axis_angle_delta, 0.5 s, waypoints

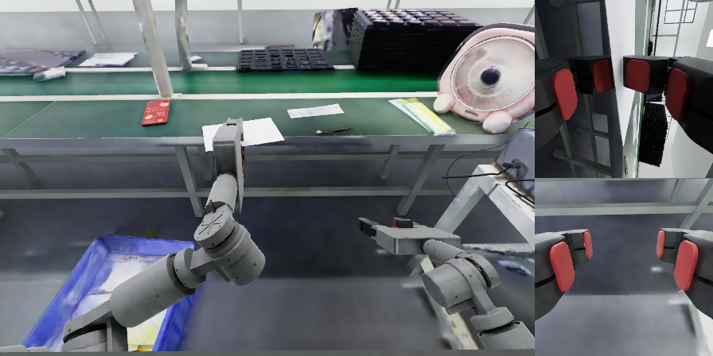R 707 -410 426, 75 -1 -66, -2 -100 0, 106. L 794 91 742, 96 2 -28, 28 -4 96, 2. Base. Camera 133 0 1184, 74 0 -68, 0 -100 -1

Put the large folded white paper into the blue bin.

right position: 0.0 0.0 0.0
left position: -7.6 -0.4 -1.1; rotation: 0.06 0.26 -0.96 7.8; gripper: 0.0
base: 0.0 0.0 0.0
